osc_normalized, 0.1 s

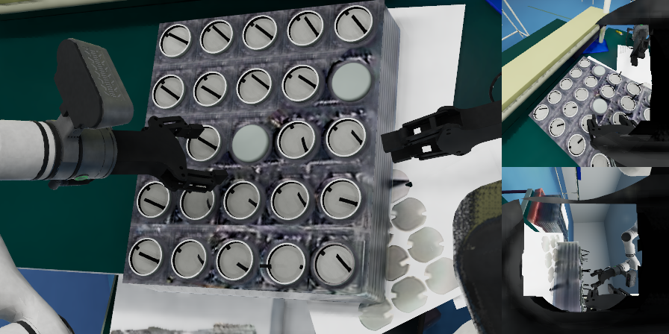R 301 117 137, 9 100 0, 0 0 100, 30. L 374 336 138, 12 -43 -90, -97 -25 0, 61. Camera 3 16 902, 38 30 -87, -21 -89 -40

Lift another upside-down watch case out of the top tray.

[0.000, 0.000, 0.000, 0.000, 0.000, 0.000, 0.00, 0.017, -0.046, -0.064, 0.004, 0.005, 0.003, -1.00]
